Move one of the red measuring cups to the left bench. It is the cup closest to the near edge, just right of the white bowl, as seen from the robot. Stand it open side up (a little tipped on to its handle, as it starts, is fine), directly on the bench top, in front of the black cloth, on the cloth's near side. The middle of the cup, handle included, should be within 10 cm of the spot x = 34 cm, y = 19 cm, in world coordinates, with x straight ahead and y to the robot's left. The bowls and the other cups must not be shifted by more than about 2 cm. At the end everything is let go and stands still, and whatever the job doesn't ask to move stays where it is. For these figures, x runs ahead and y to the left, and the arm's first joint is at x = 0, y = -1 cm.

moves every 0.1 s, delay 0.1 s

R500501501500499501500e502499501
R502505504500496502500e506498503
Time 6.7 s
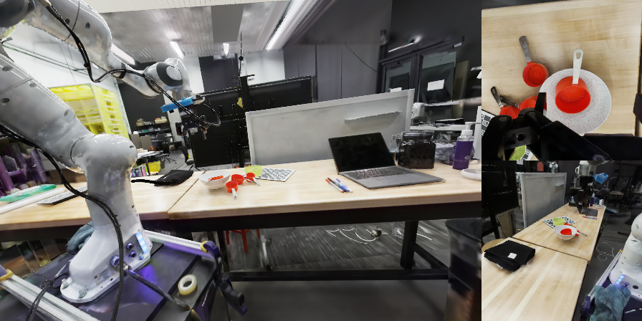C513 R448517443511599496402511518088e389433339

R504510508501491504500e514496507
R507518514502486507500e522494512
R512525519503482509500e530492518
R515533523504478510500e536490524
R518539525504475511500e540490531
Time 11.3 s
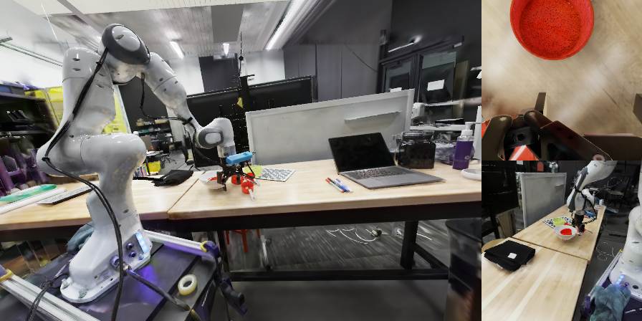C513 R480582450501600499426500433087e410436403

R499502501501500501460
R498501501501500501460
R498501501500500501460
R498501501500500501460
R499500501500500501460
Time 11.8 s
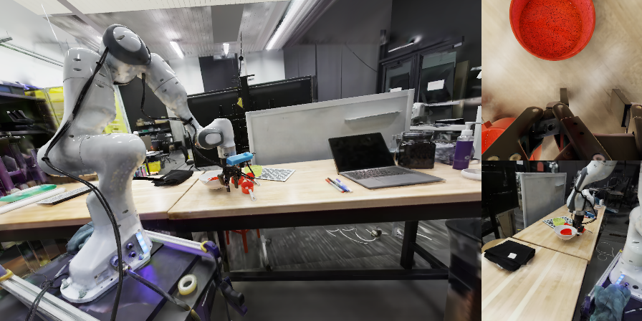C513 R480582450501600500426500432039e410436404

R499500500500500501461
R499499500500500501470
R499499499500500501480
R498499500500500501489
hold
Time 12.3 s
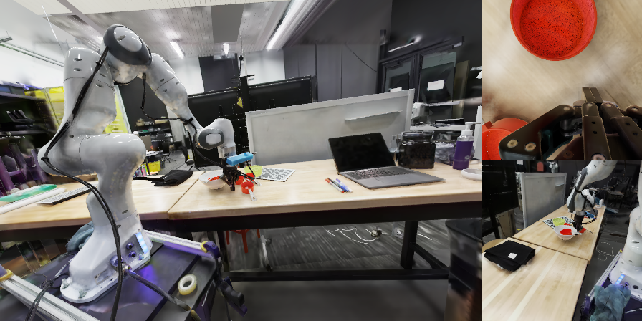C513 R481582451501600500426500433000e410436404

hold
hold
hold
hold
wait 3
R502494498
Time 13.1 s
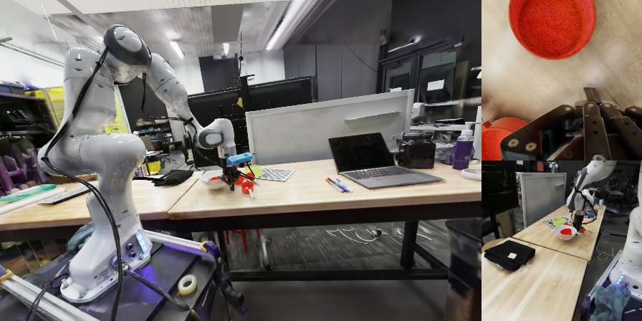C513 R480582451500600500426500433000e411436403

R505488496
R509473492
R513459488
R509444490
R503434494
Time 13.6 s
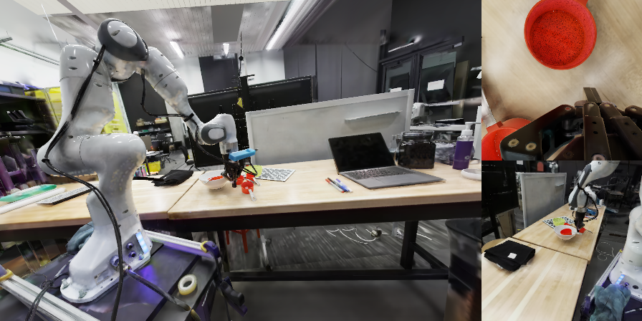C513 R484576448501600498427499431000e412434397

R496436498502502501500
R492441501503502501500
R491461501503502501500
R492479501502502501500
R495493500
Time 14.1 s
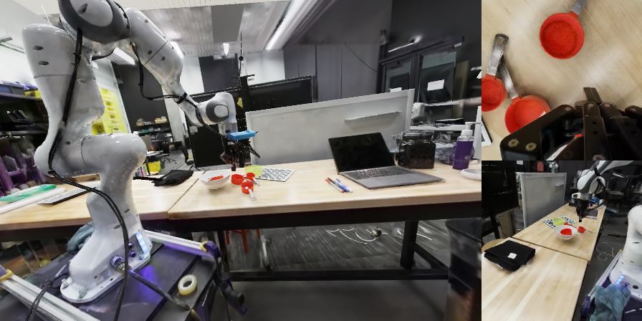C513 R485555447499600500427500431000e416429373

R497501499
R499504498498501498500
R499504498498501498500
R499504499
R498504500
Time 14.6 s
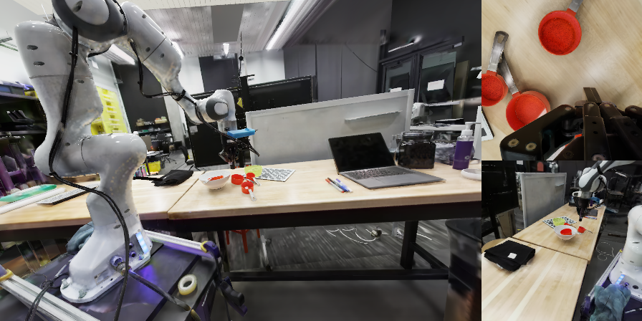C513 R485553447499600500427500432000e417429369

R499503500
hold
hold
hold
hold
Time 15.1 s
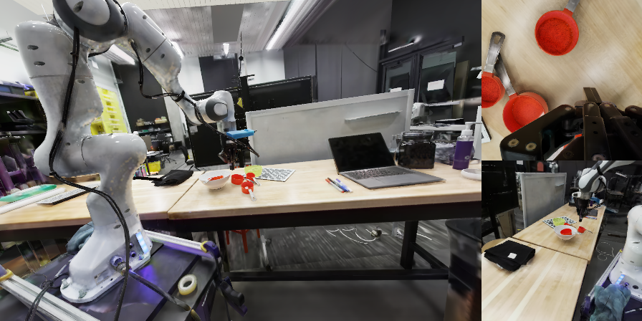C513 R484554447499600499426499432000e417429369

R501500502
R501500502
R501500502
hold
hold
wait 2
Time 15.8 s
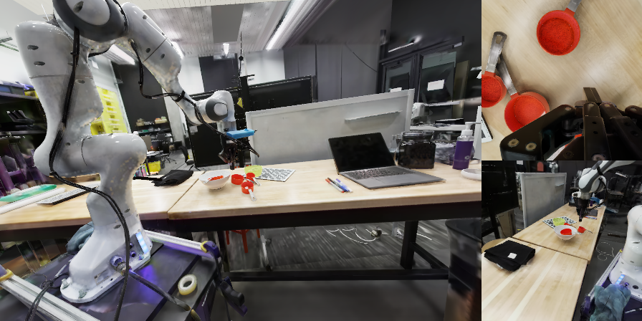C513 R484554447500600500427500432000e417429369

hold
hold
R510500496500507500540
R520500493500515500540
R529501490500521500540
R534500490500524500540
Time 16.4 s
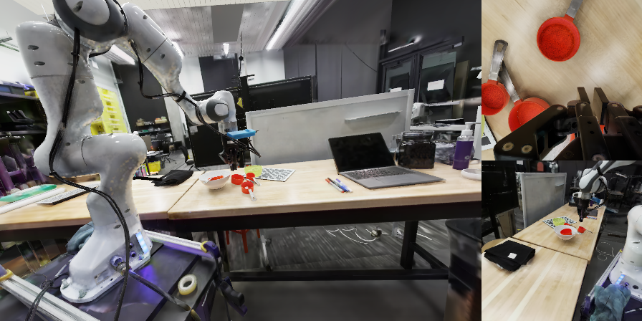C513 R487555446500600500422500437017e417429370

R536502492499526500540
R536506493499526500540
R529515495498526499540
R523524497497526499540
R515531499497519499533
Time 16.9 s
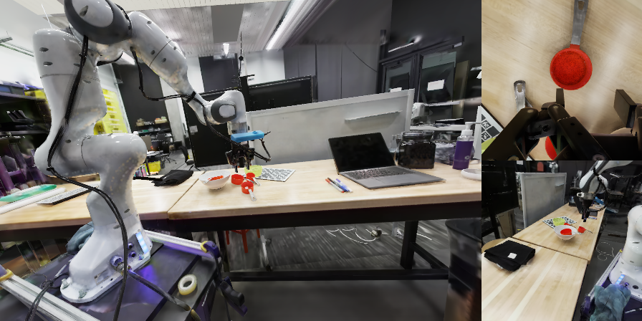C513 R497558442499600503406500467064e415430382

R511535500497511499524
R508534502497505499516
R507533502498502500507
R506530502
R505529503
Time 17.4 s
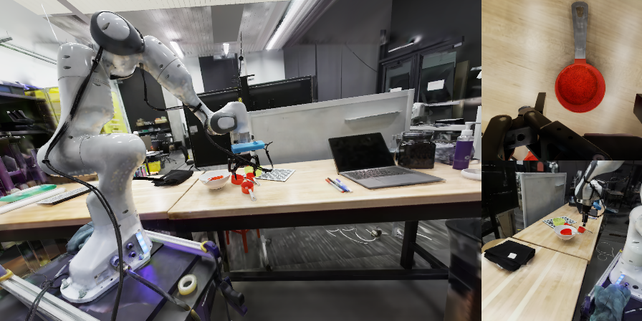C513 R499569441501600500403500477089e414434396

R505527504
R504527505
R504524506
R504521507
R504516507
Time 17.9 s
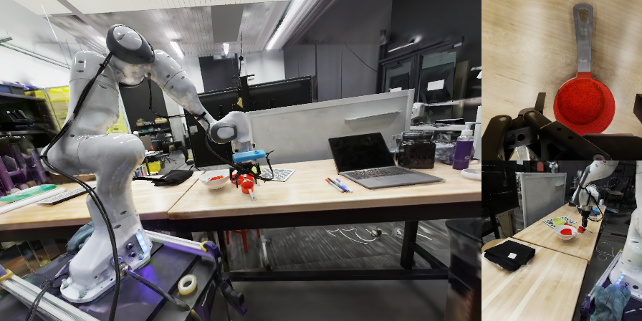C513 R499579440501600498403500477089e415438406

R504512508
R504508508
R503506508
R503504508502499501460
R502503508502499501460
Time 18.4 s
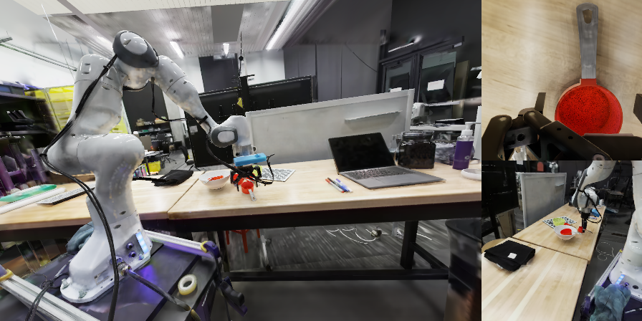C513 R500582440501600498403501477085e416440409

R502502508503499501460
R501502508503499501460
R501502508503500502460
R501502506502500502460
R500502504501500501460
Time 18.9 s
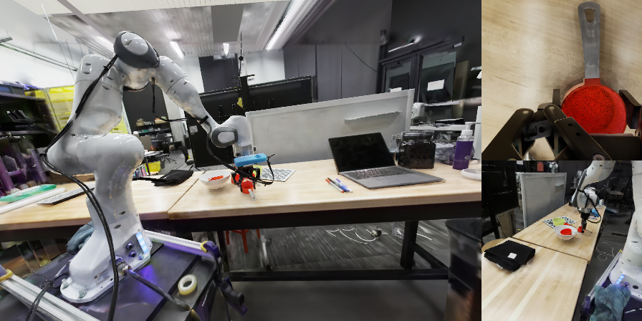C513 R500582441501600500403501477062e416441409

R499502502500500501460
R498502501
R498502501
R498502500
R498502500
R498496500
R498491500
R497475499
R498459499
R497441499
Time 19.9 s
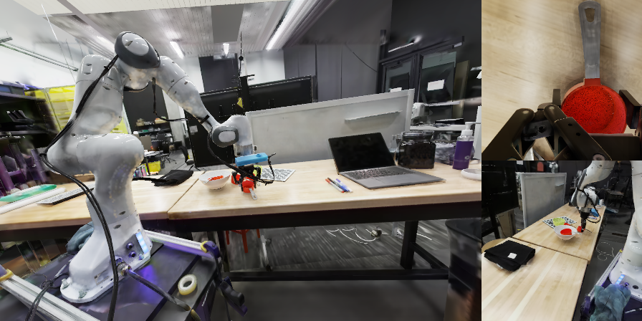C513 R502579442502600499403501476062e416439406

R493428500
R489429499502502503490
R486435498503502504490
R485457497503502504490
R485476496503502504490
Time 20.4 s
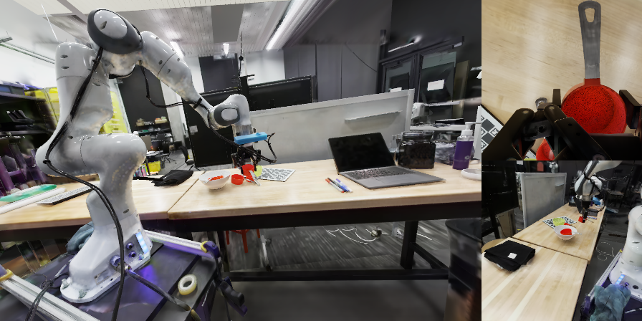C513 R503557443503600498403503475062e413432393

R486491495502502503490
R488498495500502503490
R488502494
R489502494
R491501495
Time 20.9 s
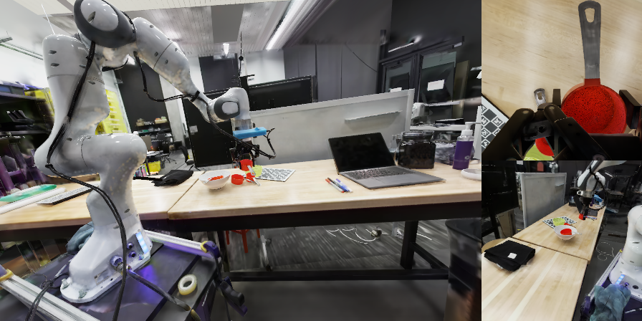C513 R502554443501600500403501476062e415430385

R494500496
R497499498
R499498499
hold
hold
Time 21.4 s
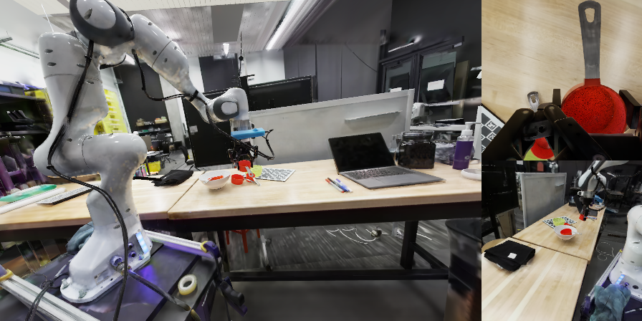C513 R500554442499600500403499477062e415430382

hold
hold
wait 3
R487501503
R472501507
R458501512
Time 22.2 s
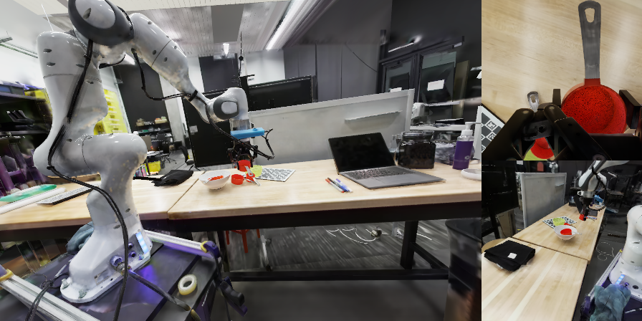C513 R498554442501600497403500477062e416430379

R449499516503499501490
R446497517505500502490
R458496512505500502490
R459496510505500502490
R459496509504500501490
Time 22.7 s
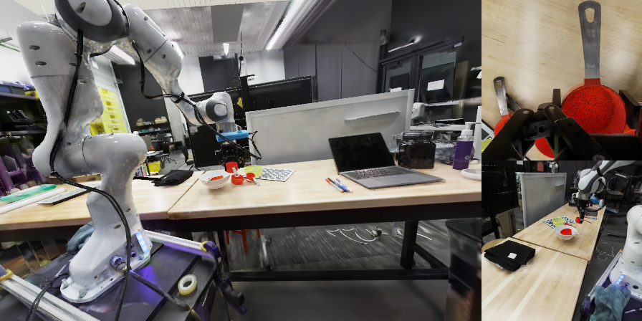C513 R482555447501600497403500476062e417429368

R454496509503500501490
R462497507503500501490
R461497507
R461497506
R456497508
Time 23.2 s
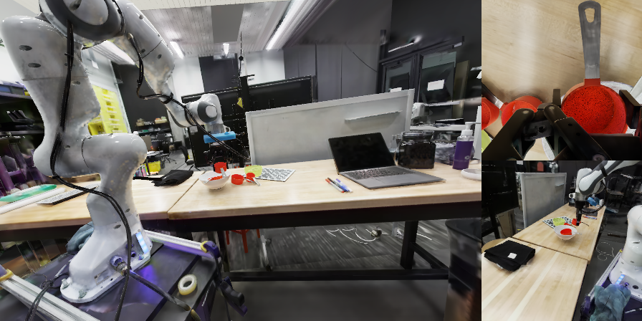C513 R467555451500600499403500476062e418430361

R464498505
R463498505
R461498505
R456498507
R464498505
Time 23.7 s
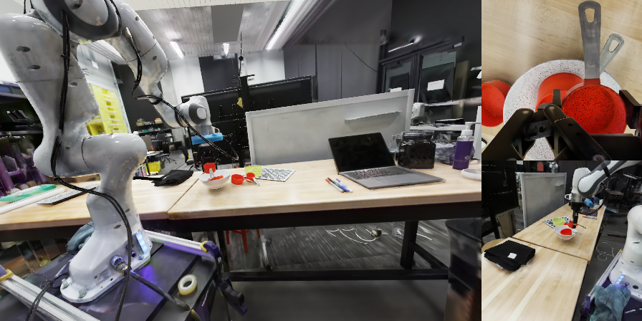C513 R452555455500600499403500476062e417430358

R463498506
R461498507
R455499509
R462499508
R460499508
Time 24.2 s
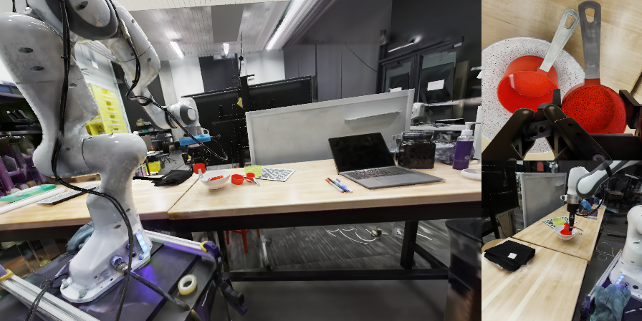C513 R438554458501600499403501476062e415429357

R458499509
R452499511
R460500509
R458500509501501503490
R456501510501502503490
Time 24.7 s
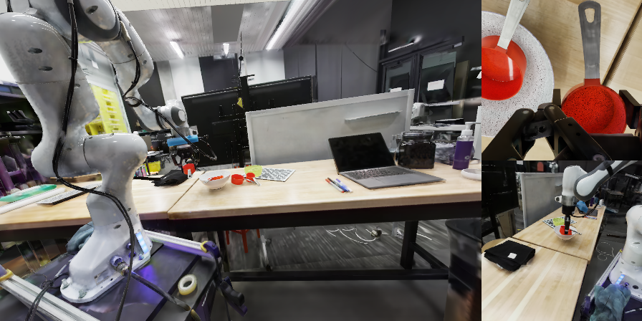C513 R426554461502600499403502475062e415429358

R451501512501502503490
R459502510501501502490
R459505510
R458507511
R453509513501502503490
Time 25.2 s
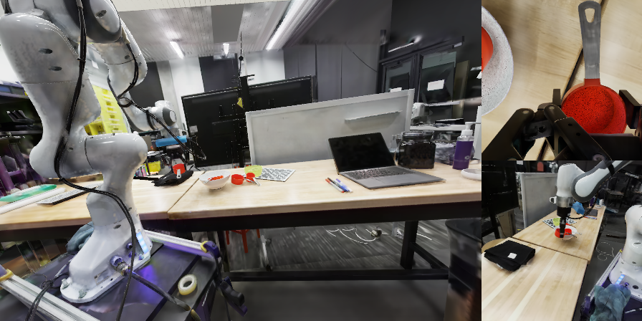C513 R410553464502600499403502475062e413429360

R461509513501502502490
R462513514
R461516515
R456519517
R464517516
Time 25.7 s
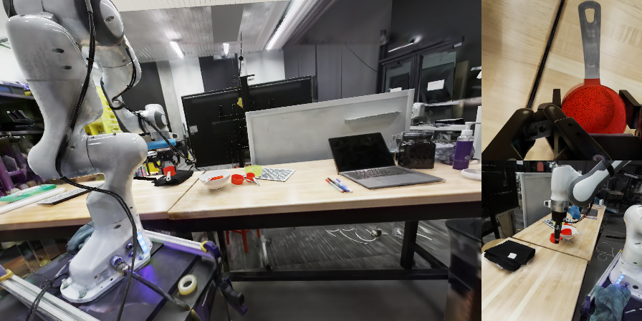C513 R395556466501600500403501476062e410428366

R468524517
R470531517
R470538517
R476533515
R482535514
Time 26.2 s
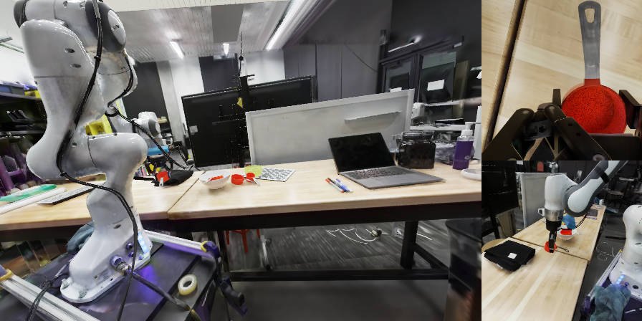C513 R384565469501600500403501475062e404428376

R488533513
R491532512
R493529511
R494525510
R496521510
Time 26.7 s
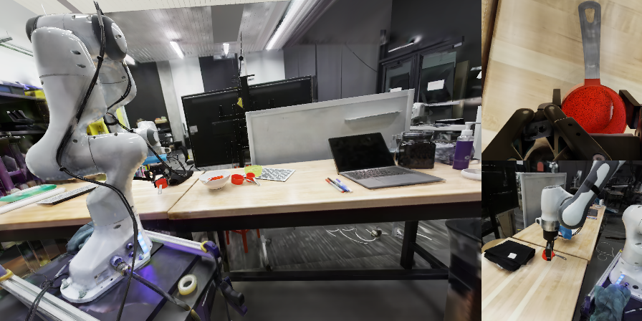C513 R381574470501600499403501478062e397429385

R497518509
R498516509
R498515508
R498515508
R498515508
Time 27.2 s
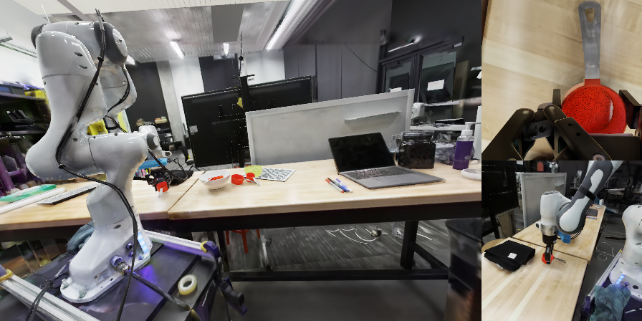C513 R380579470501600499403501478062e394430390

R498513508
R498510508
R498507508
R498505508
R499505507
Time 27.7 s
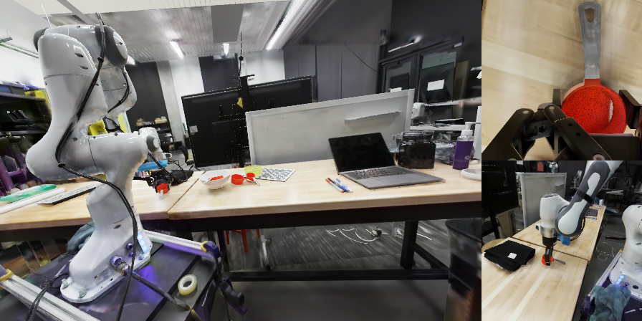C513 R380581471501600499403501477062e393431392

R499505506
R500504504
R501503502
R501502501
R502502499
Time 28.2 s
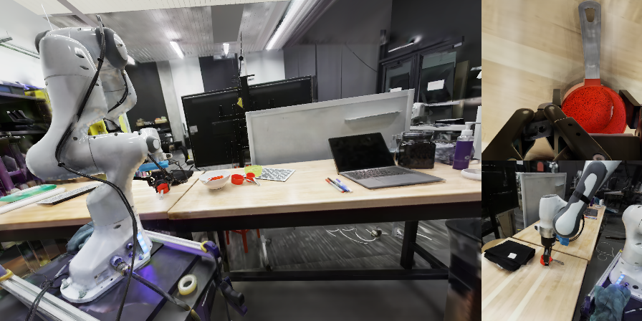C513 R379581472500600500403500477062e392431393

R502502499
R502501499500500500527
R502501499500500500527
R502500499500500500527
R501498499500500500520
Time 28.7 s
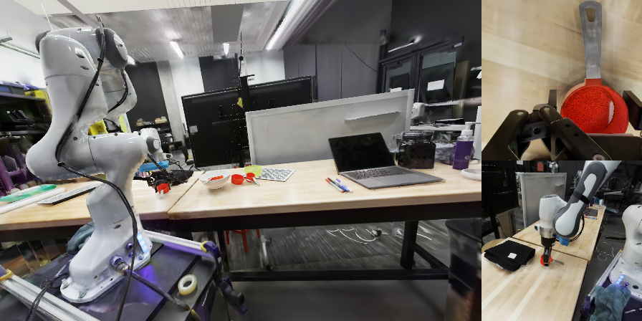C513 R380582472500600500403500477077e392431393

R500487500500500500511
R499478500
R500458499
R500440496
R502425494
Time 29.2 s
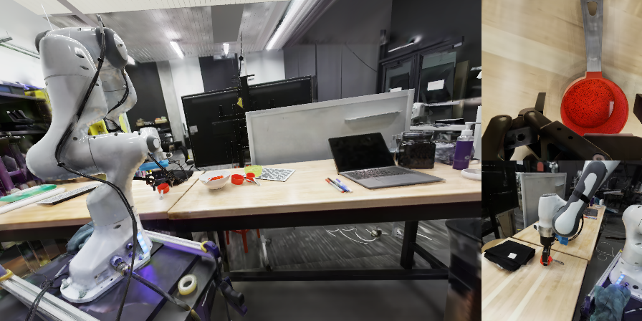C513 R379577474501600501403501475089e394430390

R504418492
R506436490
R507458488
R507479487
R508491487498502498500
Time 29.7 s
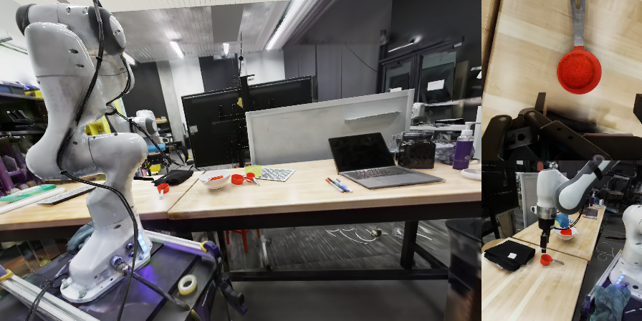C513 R378558475498600502403498475089e402428377

R508495488498502498500
R506495490
R504495492
R502495495
R500497497
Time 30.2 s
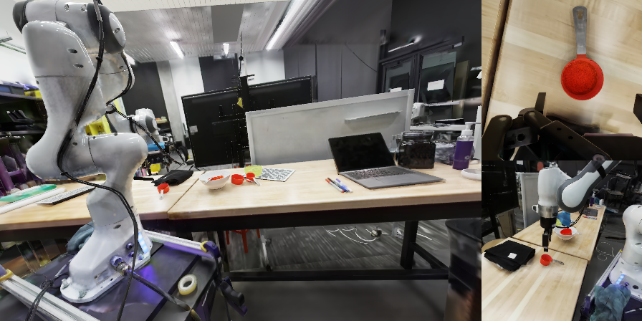C513 R380557472500600500403500477089e404427375

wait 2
R499501501
R499502501
R499501502
R499501502
R499501502
R499501502
R500501502
R500501502
R500501502
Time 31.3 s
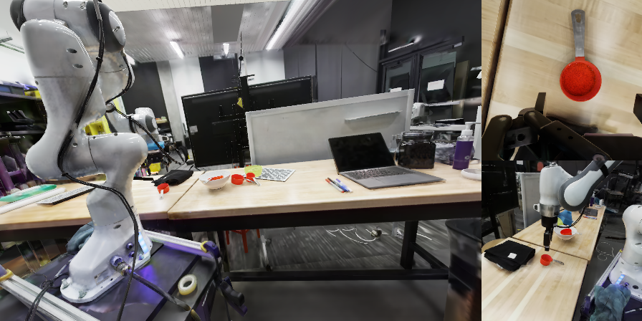C513 R380557472500600500403500477089e405427373

R500501502
R500501502
R500501502
R500501502
R500500502
R500500503
R499499503
R499499502
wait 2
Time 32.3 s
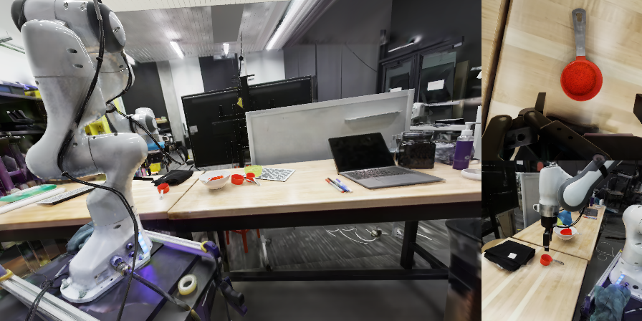C513 R380557472500600500403500477089e404427374

hold
hold
hold
hold
hold
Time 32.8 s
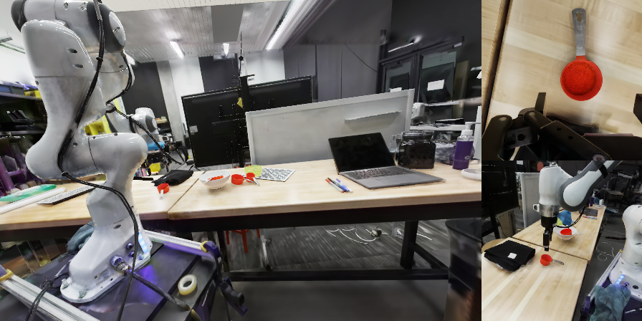C513 R380557472500600500403500477089e404427374

hold
hold
hold
hold
hold
